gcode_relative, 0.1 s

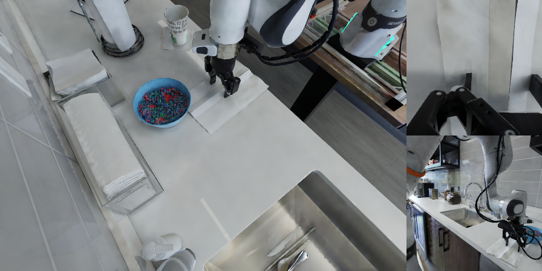R 536 -138 177, 1 -1 -100, -9 100 -1, 71. Camera 837 218 739, -24 -37 -90, -83 55 0

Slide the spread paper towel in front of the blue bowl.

G91 G1 X0.0 Y0.1 Z0.9 A0.0 B0.0 C0.0 S70.1
